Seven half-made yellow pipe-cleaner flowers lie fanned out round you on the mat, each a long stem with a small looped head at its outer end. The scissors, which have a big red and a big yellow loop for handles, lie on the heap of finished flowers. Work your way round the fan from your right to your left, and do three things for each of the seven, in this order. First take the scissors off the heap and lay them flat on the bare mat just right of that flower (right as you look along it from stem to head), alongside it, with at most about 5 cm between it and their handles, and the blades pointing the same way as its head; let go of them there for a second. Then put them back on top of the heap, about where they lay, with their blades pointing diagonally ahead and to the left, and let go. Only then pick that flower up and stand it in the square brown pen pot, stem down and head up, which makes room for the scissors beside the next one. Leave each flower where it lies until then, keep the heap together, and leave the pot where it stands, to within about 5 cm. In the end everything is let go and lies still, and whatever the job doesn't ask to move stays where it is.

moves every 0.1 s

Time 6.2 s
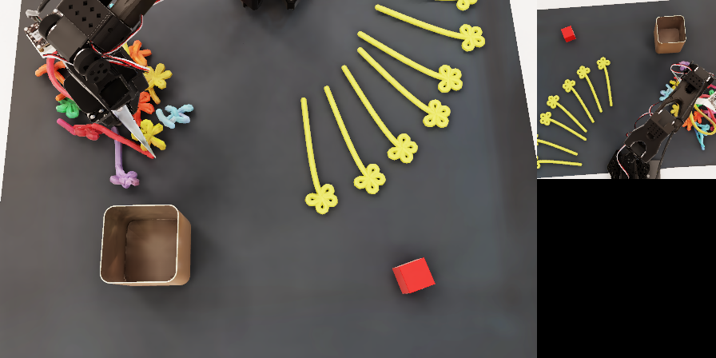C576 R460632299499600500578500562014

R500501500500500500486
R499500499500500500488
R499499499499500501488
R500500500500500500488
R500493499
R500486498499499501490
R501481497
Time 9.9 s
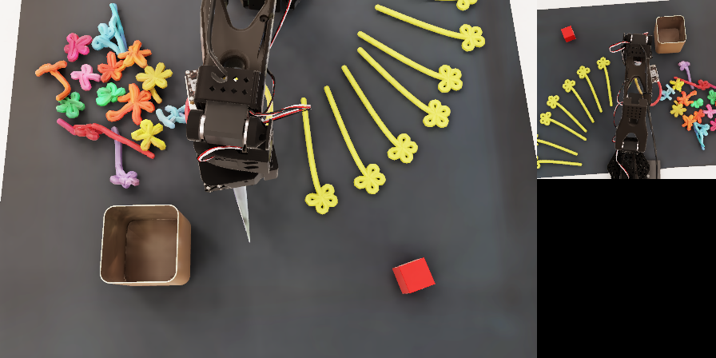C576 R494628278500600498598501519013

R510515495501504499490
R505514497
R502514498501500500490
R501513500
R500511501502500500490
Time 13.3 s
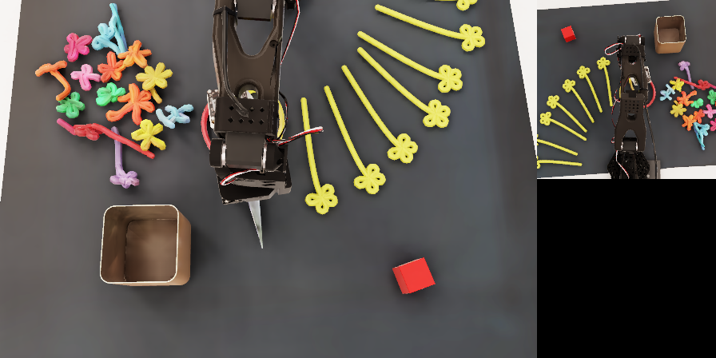C576 R497635278500600503599499516024

R502484497497500500500
R501490496497500500500
R500495498
R500495498
R500496499
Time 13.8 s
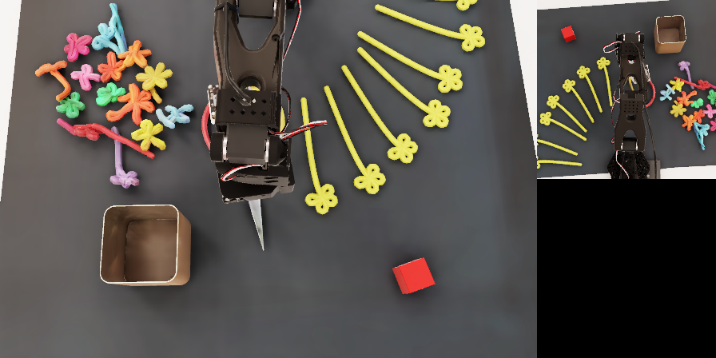C576 R498632277500600500599500516024

R500495499
R500497499
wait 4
R501504502500498500500
R501508504500496500500
R501510504500496500500
R501508503
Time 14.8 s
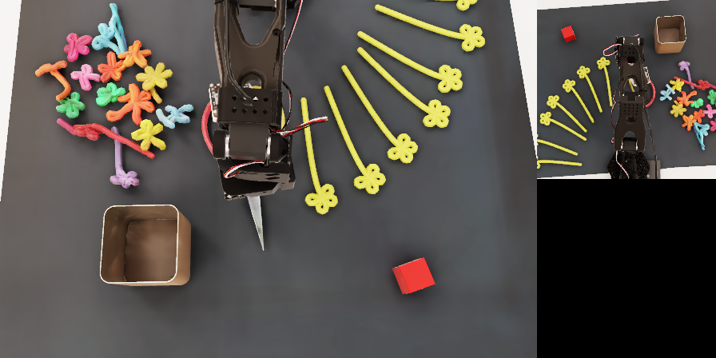C576 R498634278500600500599500517024

R501507501
R500507500500498500500
R500508500
R500509500
R500507500
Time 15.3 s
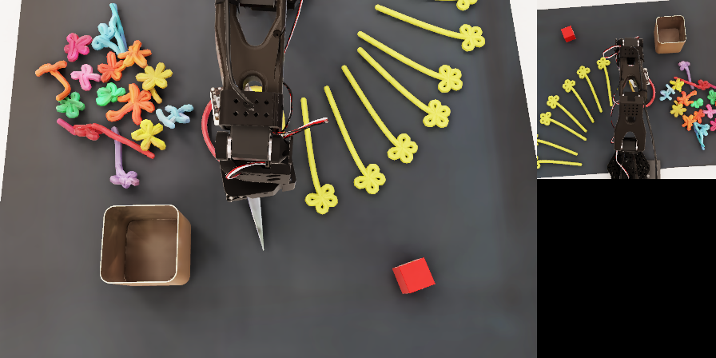C576 R498636278500600499598500518024

R500504500500498500476
R500503500500498500476
R500503500500499500485
R500502500500499500485
R500502500500499500485
R499503501
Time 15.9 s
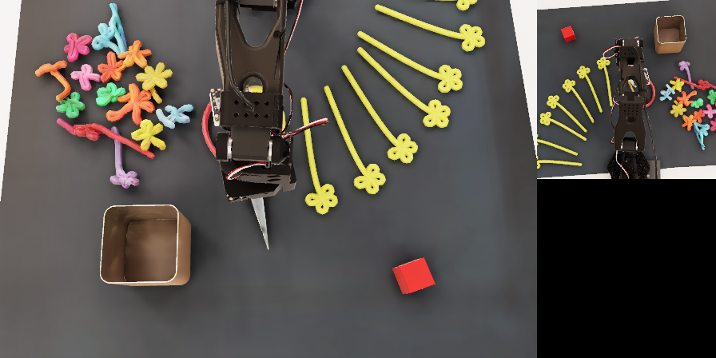C576 R498636278500600499598500519016

R500502500
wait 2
R500493500
R500484500499500500490
R497475501
R495468501498499500490
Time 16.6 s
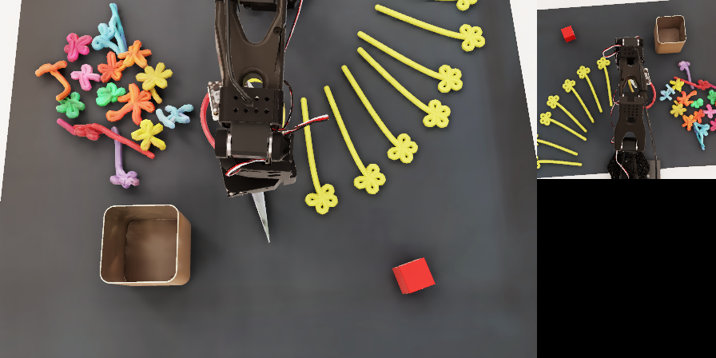C576 R498632279500600502598500521016

R486469502496497501490
R478476508497495501490
R472483512498495501490
R472488514500494501490
R471491515500494501490
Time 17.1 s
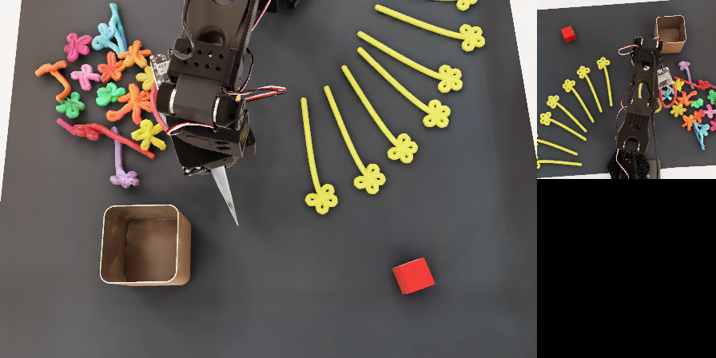C576 R487624282499600498594502534016

R472491515499493501490
R472492516499493501490
R472493515498493501490
R472493516498494501490
R473493516498494502490
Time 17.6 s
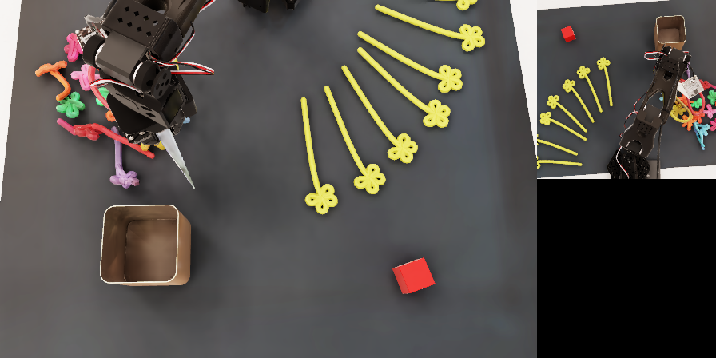C576 R473623291499600499587501549016

R473493517498493502490
R473493517499494501490
R475497515499495501490
R480502513500496500490
R486501509500498500490
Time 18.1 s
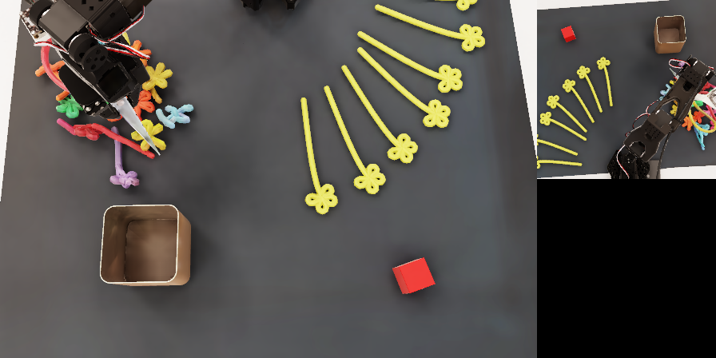C576 R462625298500600501580499560016

R492504505
R497506501
R498507501500501500490
R498505501
R498502501
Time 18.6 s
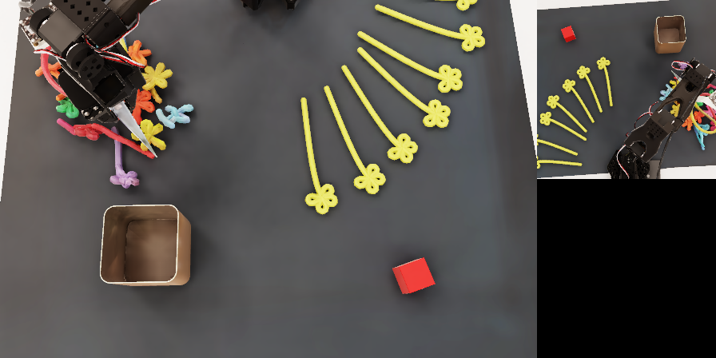C576 R460629298500600501580499560016

R498502501
R498503501
R497503500499501501490
R497500500
R498498501
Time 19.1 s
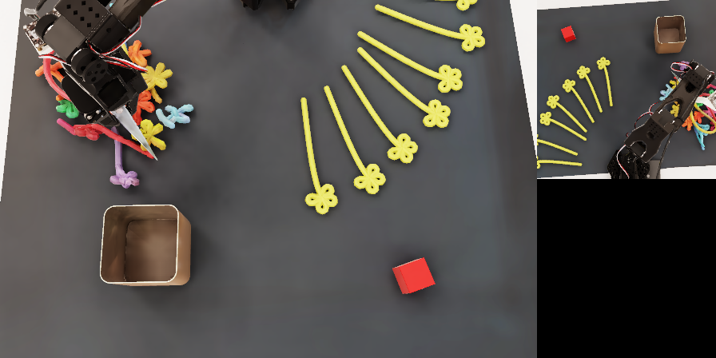C576 R460631298500600500580500560016

R498496501
R498496500
R498497501
R498497501
R499498501
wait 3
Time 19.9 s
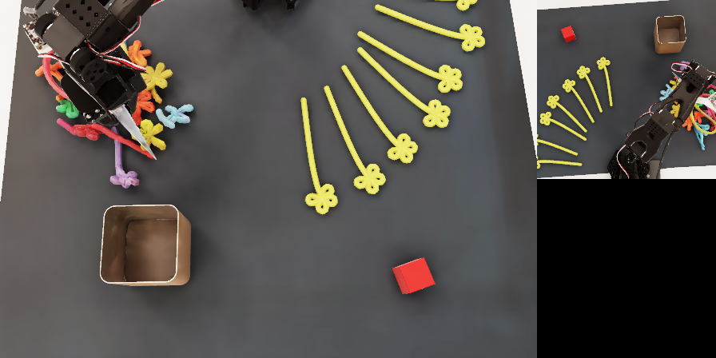C576 R460631298500600500580500560016

R500499500500500500514
R500499500500500500509
R500490499500500500507
R500483498
R505481496499493501493
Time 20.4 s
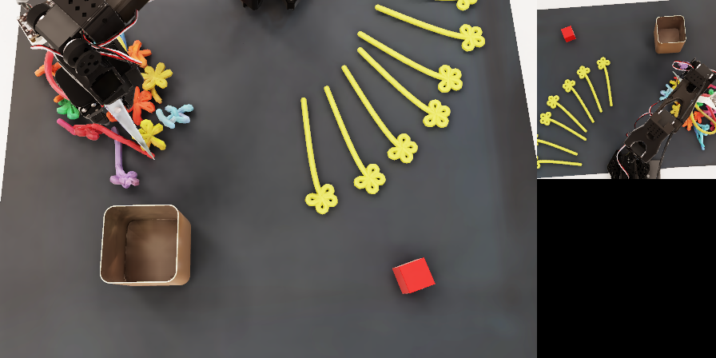C576 R460627299500600500580500560023

R510482494499487501493
R514490493500483501495
R515497493500481501500
R516500494500480501500
R516503494500480501500
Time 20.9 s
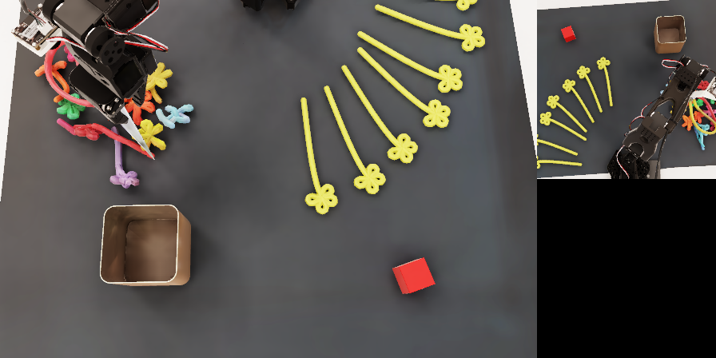C576 R466622296497600498557503582018

R515503494499481501500
R514502494499481501500
R514502494500481501500
R514502494500481501500
R515502494499481501500
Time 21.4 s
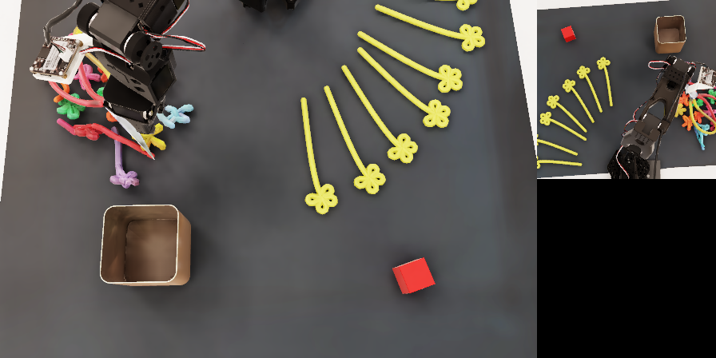C576 R472623294496600496530505595018

R514502495499481501500
R514502496500480501500
R514502495499480501500
R515501495499481501500
R514502496500481501500
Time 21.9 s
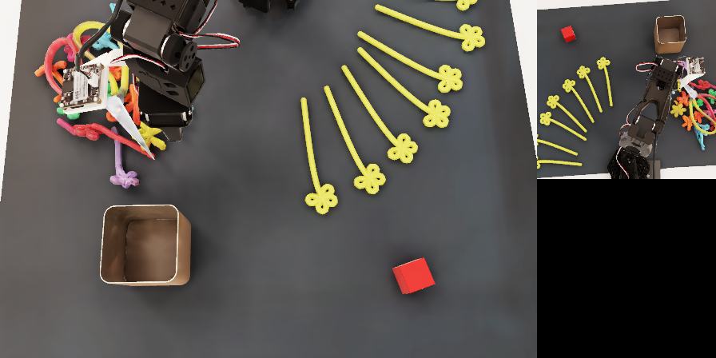C576 R479623292496600493492506599018

R514502496499481502500
R515502496499481501500
R514501497500480501500
R514502497500480501500
R514502497499481502500
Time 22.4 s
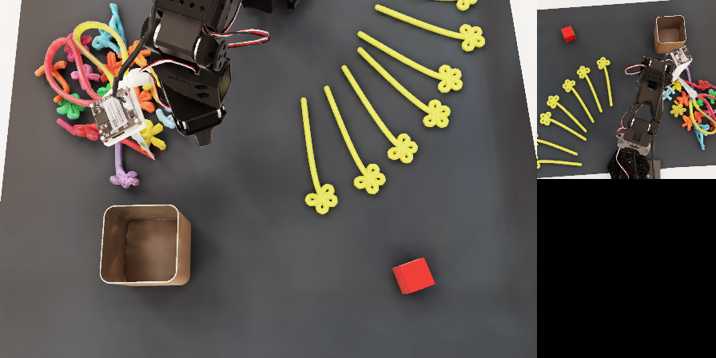C576 R485624291495599490458507591018

R514502498500481502500
R514502498500481502500
R514502497499481502500
R514502498499481502500
R514502498500481502500
